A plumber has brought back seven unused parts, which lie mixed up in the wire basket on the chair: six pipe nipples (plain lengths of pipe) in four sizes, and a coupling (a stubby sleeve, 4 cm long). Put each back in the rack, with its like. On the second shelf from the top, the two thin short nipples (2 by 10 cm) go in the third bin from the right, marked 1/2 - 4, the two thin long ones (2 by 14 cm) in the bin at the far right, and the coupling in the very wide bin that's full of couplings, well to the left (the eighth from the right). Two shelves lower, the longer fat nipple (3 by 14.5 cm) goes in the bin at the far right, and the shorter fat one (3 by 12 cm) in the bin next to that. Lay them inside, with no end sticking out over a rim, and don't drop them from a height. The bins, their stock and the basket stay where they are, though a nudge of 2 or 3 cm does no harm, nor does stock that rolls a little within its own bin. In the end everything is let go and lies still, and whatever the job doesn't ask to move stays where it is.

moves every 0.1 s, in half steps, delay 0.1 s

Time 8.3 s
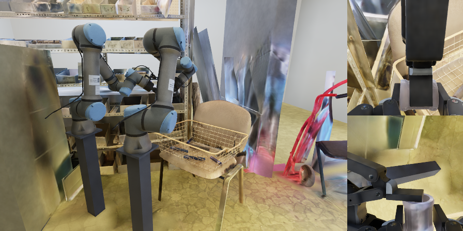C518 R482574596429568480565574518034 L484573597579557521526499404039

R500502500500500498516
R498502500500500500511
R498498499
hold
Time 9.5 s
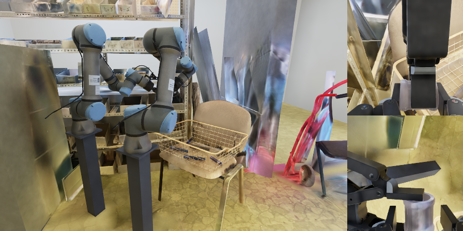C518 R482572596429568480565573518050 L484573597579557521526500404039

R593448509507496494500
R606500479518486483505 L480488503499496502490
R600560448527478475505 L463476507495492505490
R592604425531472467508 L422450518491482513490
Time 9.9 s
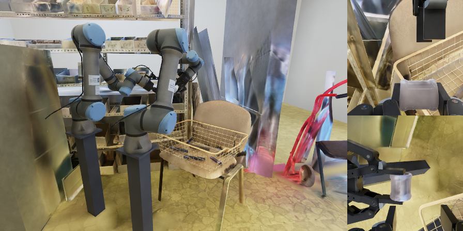C518 R498568595435574482569567527052 L483572597578558522528499404039

R593602427531472467500 L395434525487476516490
R588606426529470468507 L370418531488470518490
R590606425527468468500 L365416530487470516490
R588606426525468467507 L364412533487468516490
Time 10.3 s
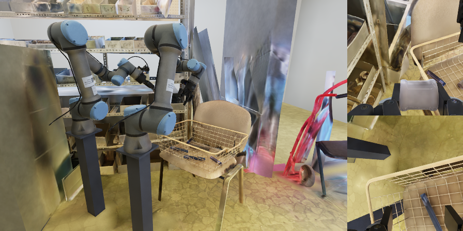C518 R517590580457590488573542554061 L461558603567568530545495411039

R590604425522466465500 L364410533489468515490
R588604426520466466507 L366410532491466515490
R587606428518466466500 L365410530493466514490
R584612431516468467506 L363412531493466514490
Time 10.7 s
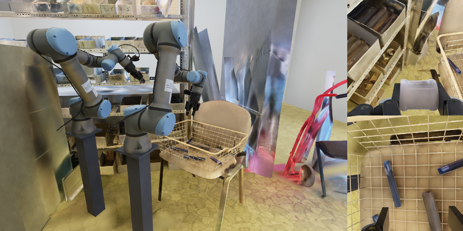C518 R533609567480598494566518573068 L436542609553576538563494423039

R578618435512470468500 L363412531493466514490
R564622444508474473505 L362412527497466511490
R553624456505480478500 L362412525498466509490
R528600474503488489500 L361414521500466506490
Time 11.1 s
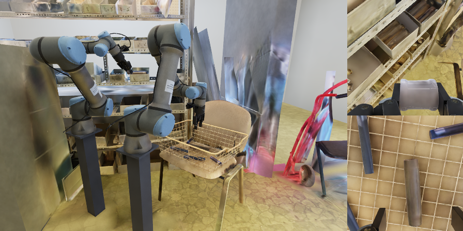C518 R546631556499600499554502584073 L410526614538580546579498438039

R514576488501496496500 L363414521500468506490
R501536498 L362414517501468504490
R500516498 L359414515501470504490
L361416513502470501490
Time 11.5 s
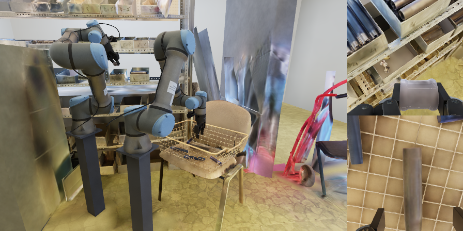C518 R547640555501600499552500585073 L385510617526581552590500456039

L360416511502472501490
L360416509504472501490
L359416507504472499490
L357418507506472499490
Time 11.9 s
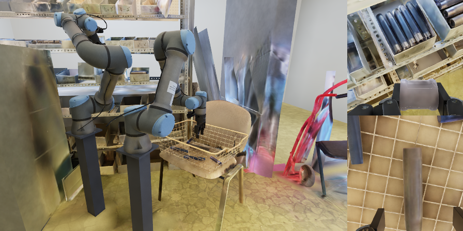C518 R547640555501600499552500585073 L362496619516581557596501471039

L355422508508474498490
L353426507512476499490
L351432505514478498490
L348436502518480497490
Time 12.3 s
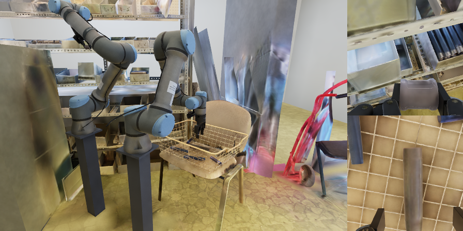C518 R547640555501600499552500585073 L336482620507577564599502487039

L345442500518482499490
L345450498522484498490
L343456499525486500490
L340462495529488499490
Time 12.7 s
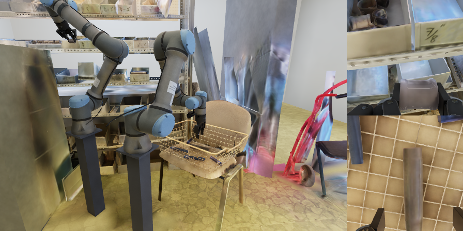C518 R547640555501600499552500585073 L307471621500568573600502499039

L340466495531490500490
L338472502533492500490
L338474512533492502490
L347482533531494500490
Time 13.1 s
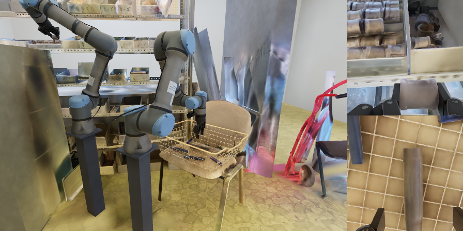C518 R547640555501600499552500585073 L274464621494550587600502506039

L360488548531494500490
L400498552524496498490
L433500546518496499490
L474504527508498498490
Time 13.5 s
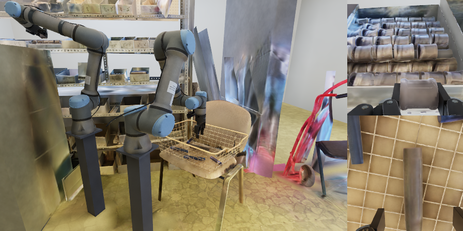C518 R547640555501600499552500585073 L253462629491535593600501510039

L491504513
hold
hold
hold
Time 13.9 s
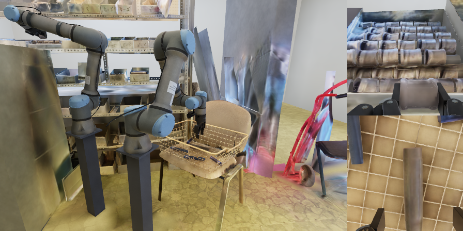C518 R547640555501600499552500585073 L252463630490534594599500510039

hold
R500518500500500500495 L500502523498502500490
R500536500500500500495 L499502546
R502570500500500500487 L496504580496502499490
R501590498500500500491 L496504596495502497490
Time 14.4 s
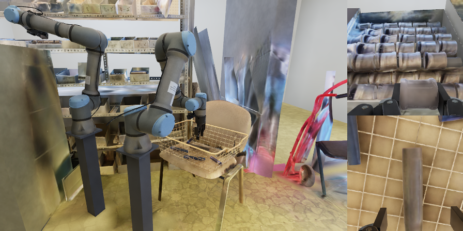C518 R547644555501600499552500585069 L252463636491535593600501509039

R499588496500500500489 L496514590491502498490
R501570498 L497520569489502499490
R501550498 L498532540485500500490
R502546500 L498534525483500498490
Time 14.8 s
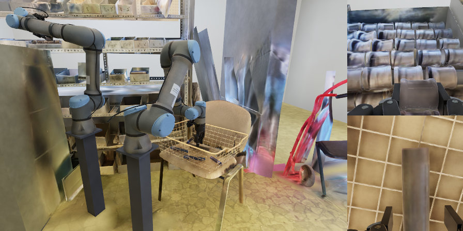C518 R547660555501600499552500585057 L251466651493541591600500508039

R501526498500500500460 L499522511489500499514
R501512498500500500460 L499508504496502499511
R501500498500500500460 L498500500500500500511
R501500498500500500460 L498500500500500500508
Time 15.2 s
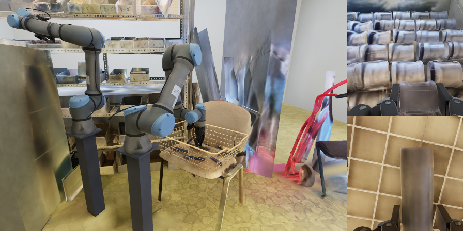C518 R547663555501600499552500585037 L251469652493546589600500508046

R502500500500500500466
R500500500500500500466
R500500500500500500466
hold
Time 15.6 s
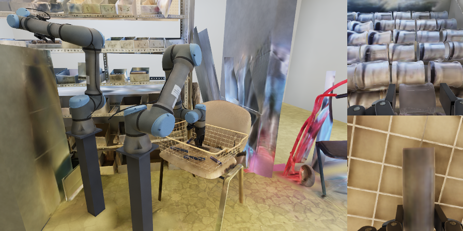C518 R547663554501600499552500585033 L251469652493546589600500508050

R500478500 L500484484
R500456500 L500468467
R500406500504496501490 L499456440500496502500
R498374500511494501490 L500456426499494502500
R485354529527486501490 L497468389498494500500
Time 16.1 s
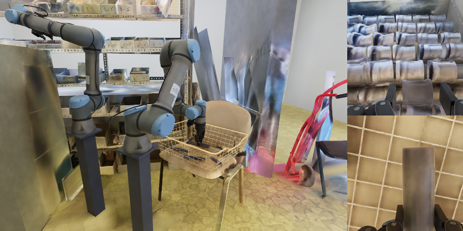C518 R547652554500600501551499586033 L251464646492546589600500509050

R471362555538480503490 L493478366498494500500
R451386593546474503490 L490488381
R440402614546474501490 L494490413
R430422629547476498490 L498494459
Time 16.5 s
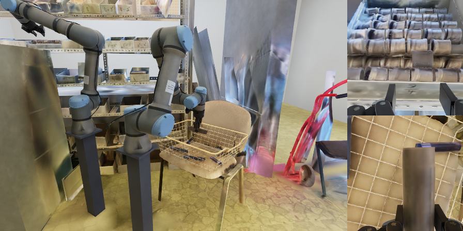C518 R540627568497596527538476589033 L249461623489547588599500512050

R429422634547478496490 L499498482
R427428634544478495490
R425430635544478495490
R425432633544480493490
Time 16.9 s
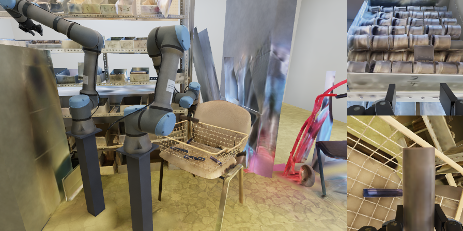C518 R527613593494585553525450583033 L249460621489546588599500513050

R427432634546480492490
R427430634545482489490
R427432634545482489490
R427432636547484488490
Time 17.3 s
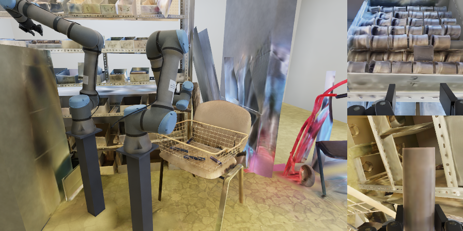C518 R516602614492569572514429569033 L249460621489546588599500513050

R430436640547486488490
R439446640546488486490
R446454638544488485490
R468474609532492488490
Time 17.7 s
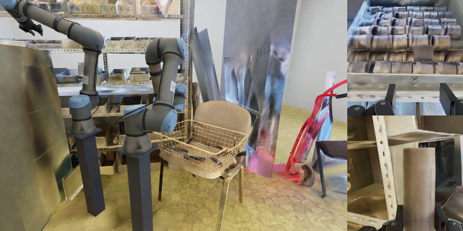C518 R504591639490546588502412547033 L249460621489546588599500513050

R483488581523494492490
R495498538510498498490
R496500517506498499490
R496500501
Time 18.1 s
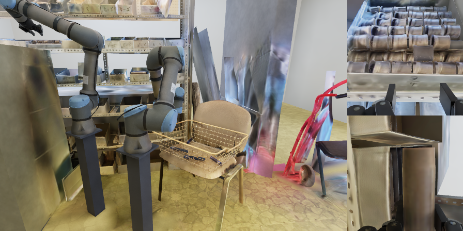C518 R501588653489535593496406534033 L249460621489546588599500513050

hold
hold
hold
R495496520502500500490
R491492537504500501490
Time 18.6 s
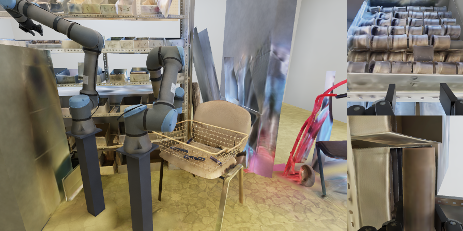C518 R501588653488534593496406534033 L249460621489546588599500513050

R488490559506500500490
R490492567509500502490
R492492574509500502490
R492492574509500502490
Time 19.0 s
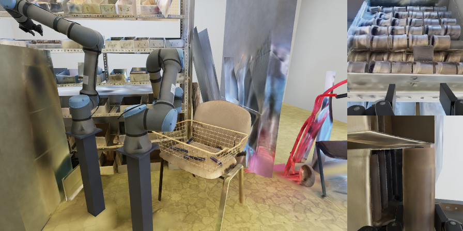C518 R499586663488530595496405530033 L249460621489546588599500513050

R492494574506500500490
R494498574
R496502573504500501490
R496504573
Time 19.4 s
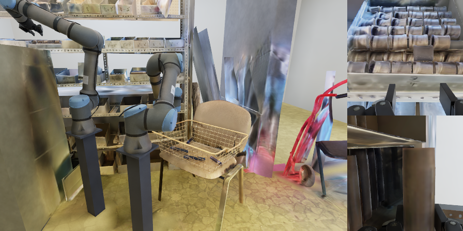C518 R498585677488526596497403526033 L249460621489546588599500513050

R498512573
R500516572
R501530568494500500490
R500536564491500498490
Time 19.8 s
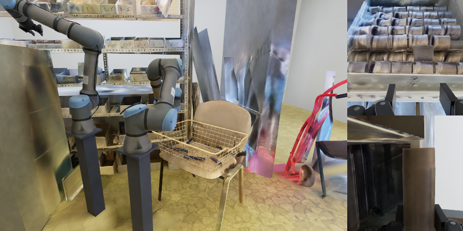C518 R498587690488525596497403525033 L249460621489546588599500513050

R502550555485500498490
R502558547481500497490
R502566531472500497490
R499566521468500496490
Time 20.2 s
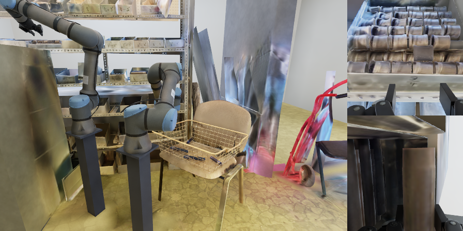C518 R498597701489537592495407537033 L249460621489546588599500513050

R500558508466500496490
R499546504468500496490
R500528498472500497490
R500520498477500498490
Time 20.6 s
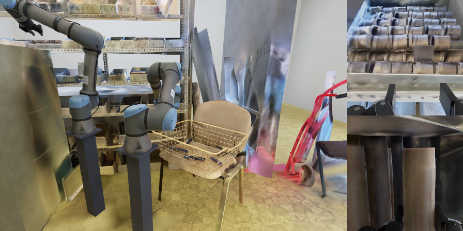C518 R498608701490556582493417555033 L249460621489546588599500513050

R499512496481500499490
R499512496483500498490
R498504500491500498514
R499496504496500499509
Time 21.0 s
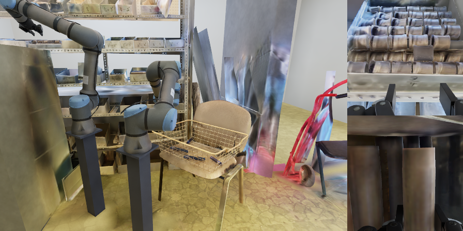C518 R498611701490564576493423564033 L249460621489546588599500513050

R500490502500500500509
R500492498500500500505
R500492498
R500496500
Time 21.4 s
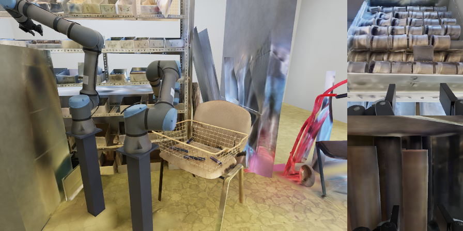C518 R498609701491564576492424564042 L249460621489546588599500513050

hold
hold
hold
hold
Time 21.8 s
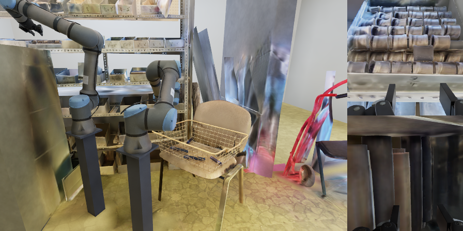C518 R498609701491564576492424564042 L249460621489546588599500513050

hold
R500488502511500501500
R501476504519500503500
R501464506532500504500
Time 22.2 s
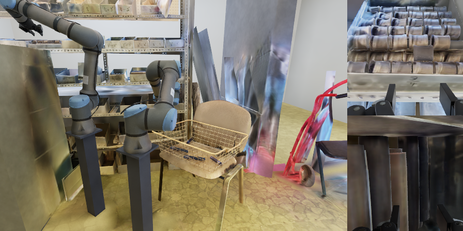C518 R498607701490561578492421561042 L249460621489546588599500513050

R503464505536500505500
R501450496540500504500
R502440485539500507500
R501436463532500504500
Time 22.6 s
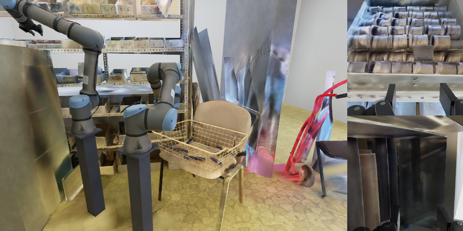C518 R498596702489538592495407538042 L249460621489546588599500513050

R502438450528500503500
R500448418517500502500
R502452394511500503500
R505474373500500502500
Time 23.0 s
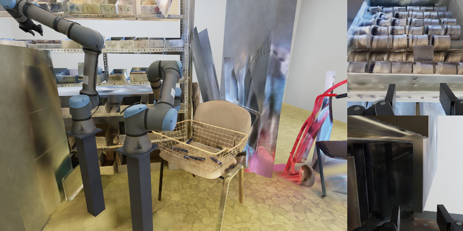C518 R497587691488526596497403525042 L249460621489546588599500513050

R506488370496500499500
R511506367489500499500
R514512368487500499500
R517516366483500496500
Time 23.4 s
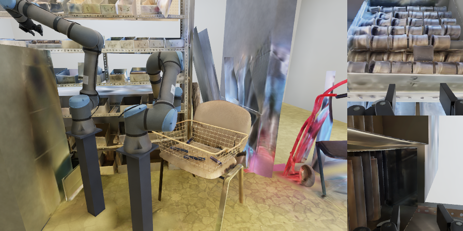C518 R498585667488529595497404529042 L249460621489546588599500513050

R516514362480500495500
R538520356471498491500
R560528357466496490500
R587536362462496487507
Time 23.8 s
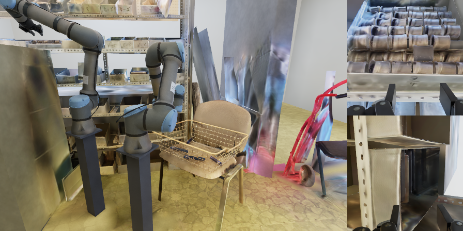C518 R503589642488543589493410543042 L249460621489546588599500513050

R596540368462496489507
R604544374462494489510
R606546374462494489500
R607546376464492489506
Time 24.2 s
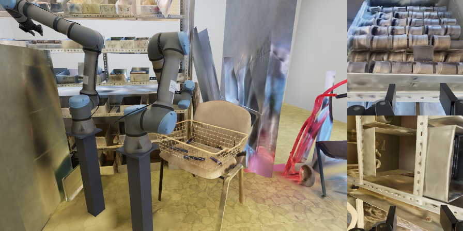C518 R521596618489564576484424563051 L249460621489546588599500513050

R607546376465494490500
R607546378465492490506
R607544378463492491500
R607544378463492491506
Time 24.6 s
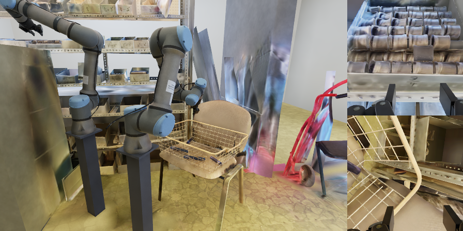C518 R540604596491581558477441577056 L249460621489546588599500513050

R607544376463492491500
R607544376463492493505
R609544375463492493500
R607548378464492495506
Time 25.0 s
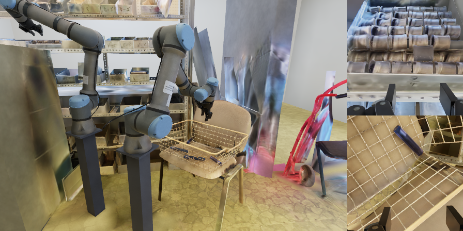C518 R560612573493593537469463588062 L249460621489546588599500513050

R605550376461490493500
R603558379462490495506
R601564379464492495500
R590584392468494498500
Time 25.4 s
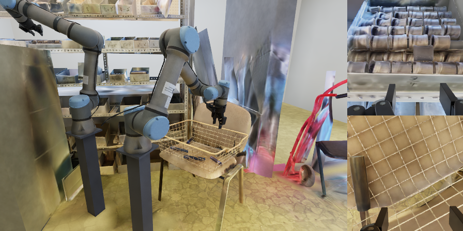C518 R581623548496599511462488592069 L249460621489546588599500513050

R575598406472494497500
R541592444483496498500
R518576473494498500500
R501542496
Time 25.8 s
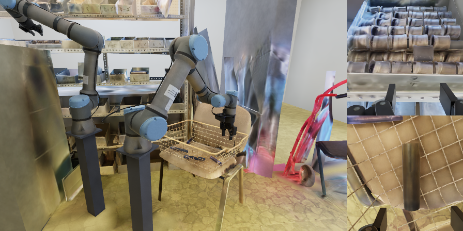C518 R591638537498600499460500591069 L249460621489546588599500513050

R499522496
R500504498
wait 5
R490516494
R481530490
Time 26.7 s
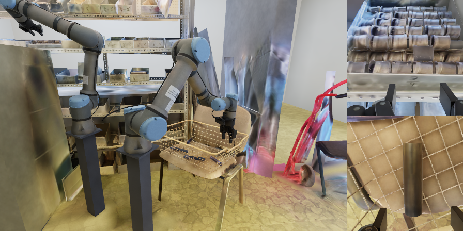C518 R591641536497600499460500591069 L249460621489546588599500513050

R474566488500502500489
R475586490500502500489
R482588494500500500486
R489568499
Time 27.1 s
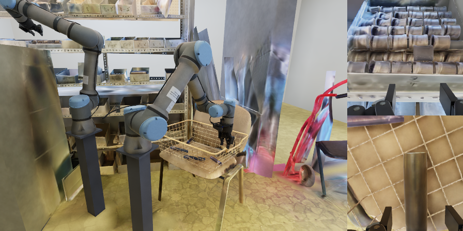C518 R587654534497600499461499592058 L249460621489546588599500513050

R496550501
R498544500
R500526502500500500460
R500510502500500500460
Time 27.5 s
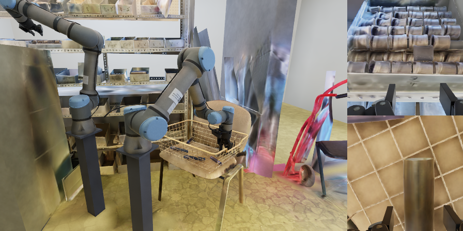C518 R586662534497600499460499592055 L249460621489546588599500513050

R500498502500500500460
R499498502500500500461
R500498502498500500467
R500498502498500500467
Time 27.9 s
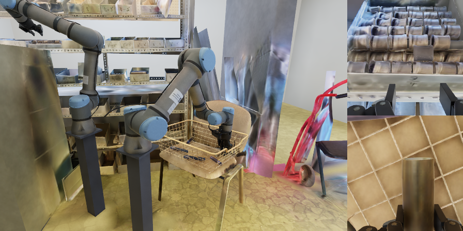C518 R586663534497600499460499592033 L249460621489546588599500513050

R500498502500500500467
hold
hold
hold
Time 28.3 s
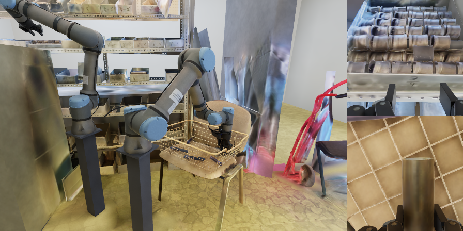C518 R586663534497600499460500592033 L249460621489546588599500513050

hold
R502476500
R502454500
R502406500504502499490
R500374500506502500490
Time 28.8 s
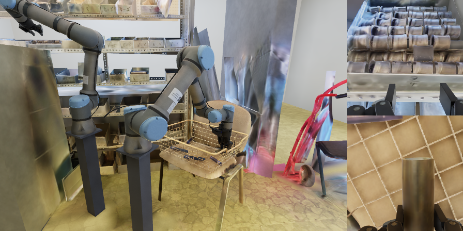C518 R586655534497600499460499592033 L249460621489546588599500513050

R475360523516506500490
R447372544527508501490
R408404575533510502490
R391424590534508504490
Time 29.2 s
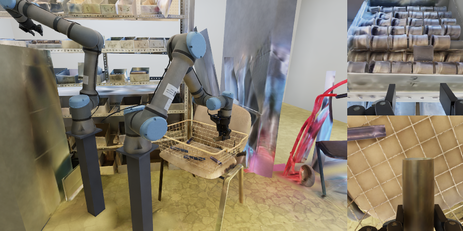C518 R580634539497599511464488593033 L249460621489546588599500513050

R375446602530508505490
R375450602530508505490
R373456602530508503490
R373456601530508505490
